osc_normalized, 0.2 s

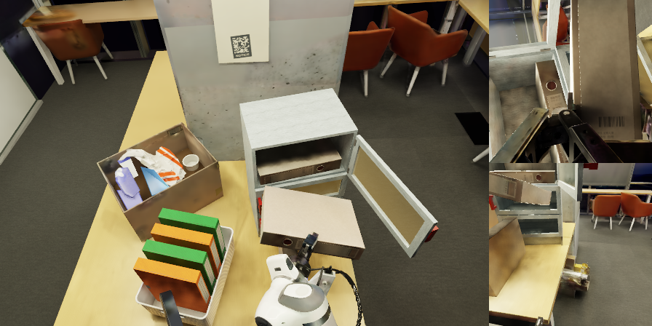R 526 99 429, 86 -40 -33, -27 20 -94, 56. Camera 5 207 1389, 66 10 -74, 7 -99 -7

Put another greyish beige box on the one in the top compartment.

[0.123, -0.064, 0.098, -0.106, -0.167, 0.156, 0.63]
